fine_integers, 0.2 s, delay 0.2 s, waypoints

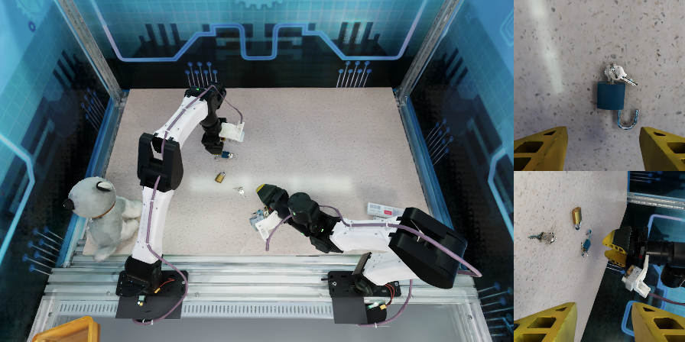R 234 -13 126, 67 67 -31, 12 32 94, 34. L 456 131 58, 3 -15 -99, -99 15 -5, 47. Camera -177 -7 949, 51 1 -86, 0 -100 -1
23354,-1335,12609,6870,20820,14138,3380,45622,13125,5820,19882,-23242,2041,4717

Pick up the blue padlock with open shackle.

23362,-1323,12633,6927,20840,14124,3418,45062,12044,3606,19521,-23209,1234,4736
